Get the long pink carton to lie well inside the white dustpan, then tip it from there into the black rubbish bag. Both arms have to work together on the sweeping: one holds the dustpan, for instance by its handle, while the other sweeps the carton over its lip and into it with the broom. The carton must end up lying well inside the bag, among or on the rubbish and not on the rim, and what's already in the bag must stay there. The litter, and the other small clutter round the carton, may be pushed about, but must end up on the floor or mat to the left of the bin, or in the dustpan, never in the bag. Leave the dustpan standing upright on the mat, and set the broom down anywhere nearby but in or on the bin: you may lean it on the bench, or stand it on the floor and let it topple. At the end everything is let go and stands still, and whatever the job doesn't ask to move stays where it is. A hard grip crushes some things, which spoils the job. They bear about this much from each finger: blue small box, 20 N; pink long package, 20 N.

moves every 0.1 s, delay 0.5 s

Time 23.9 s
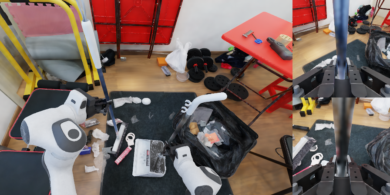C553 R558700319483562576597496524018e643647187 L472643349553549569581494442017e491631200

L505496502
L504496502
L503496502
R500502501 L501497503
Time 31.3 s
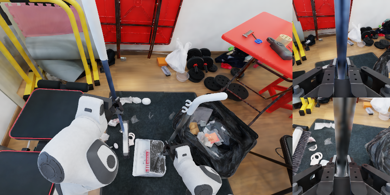C553 R558701320484563576597496524018e646647189 L482620337526545586597491476017e506637181

R501422493506498509490 L480512488495492498490
R500421495505498509490e524516499 L480512488495492498490
R501424497504498509490e520512502 L480512489495492498490
R500425503504497508490 L480512488495492498490
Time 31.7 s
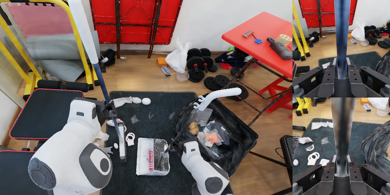C553 R568698323483565574598501522018e652649189 L475623334522547585598490481017e507637180

R499426508503496508490 L480512488495493498490
R499426512503496507490 L480512488495493498490
R498439510503496507490 L485510490496494499490
R497439512503496506490 L484510490496493499490
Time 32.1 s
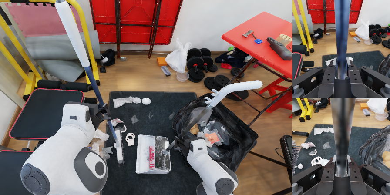C553 R568684322481563575598503522018e658653188 L469625331517550585598488486017e509638179

R496437514503495506490 L484510490496493499490
R497431516503495506490 L482511488496492498490
R498438513503495506490 L485510490497494498490
R498436514503495506490 L484510489496494498490
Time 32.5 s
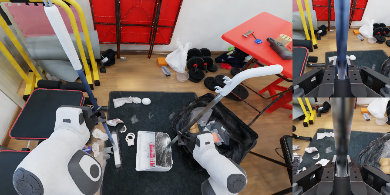C553 R569670324479563575597504523018e660652192 L464628329514552584599487491017e510638179

R497435514502495506490 L483511489496493498490
R497429516502495507490 L481512488496492498490
R498437512503495507490 L485510490496493499490
R499435513503495507490 L484510489496494499490
